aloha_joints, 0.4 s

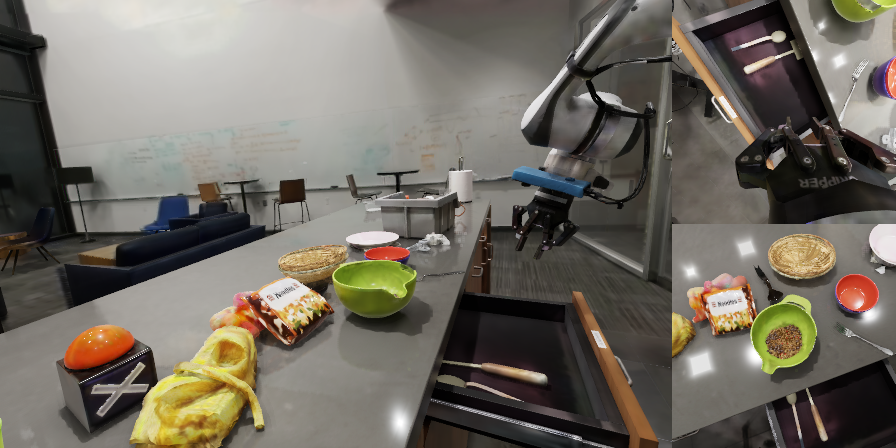R joints -38 -7 23 -146 36 143 36, 471 -82 106, 22 27 -94, 95 14 26, 41. Camera -17 615 341, 90 -39 -19, -41 -91 -8
[-0.663, -0.116, 0.395, -2.545, 0.627, 2.500, 0.621, 0.46]

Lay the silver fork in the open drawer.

[-0.639, 0.033, 0.508, -2.341, 0.230, 2.493, 1.246, 0.46]
